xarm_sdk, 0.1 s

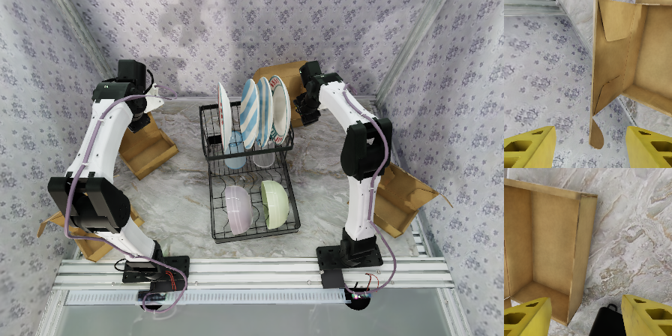R 497 -217 130, 38 4 -93, -88 -31 -37, 45. L 410 357 264, 47 46 -75, -55 -51 -66, 45. Camera -141 9 852, 50 -3 -86, -6 -100 -1
right.set_servo_cartesian([497.4, -216.8, 129.9, -158.4, -5.0, -72.3])
right.set_gripper_position(415)
left.set_servo_cartesian([409.9, 357.1, 263.9, -138.8, 0.8, -46.2])
left.set_gripper_position(407)

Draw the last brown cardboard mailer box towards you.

right.set_servo_cartesian([514.9, -192.7, 113.7, -157.4, 0.6, -79.5])
right.set_gripper_position(420)
left.set_servo_cartesian([409.9, 357.1, 263.9, -138.9, 0.8, -46.3])
left.set_gripper_position(409)
